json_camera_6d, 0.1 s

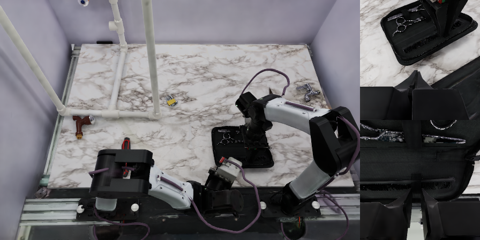R 256 133 970, 0 60 80, 100 -1 1, 16. L 148 184 909, 43 -50 75, 88 42 -23, 0. Camera 942, 1 -50 -86
{"right": {"position": [0.256, 0.133, 0.970], "rotation": [-0.010, -0.799, 0.601, 1.000, -0.008, 0.007], "gripper": 0.016}, "left": {"position": [0.148, 0.184, 0.909], "rotation": [0.200, -0.754, -0.625, 0.879, 0.420, -0.225], "gripper": 0.000}}

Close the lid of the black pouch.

{"right": {"position": [0.256, 0.125, 0.958], "rotation": [-0.024, -0.678, 0.735, 1.000, -0.006, 0.028], "gripper": 0.000}, "left": {"position": [0.160, 0.183, 0.912], "rotation": [0.197, -0.755, -0.625, 0.879, 0.418, -0.229], "gripper": 0.000}}
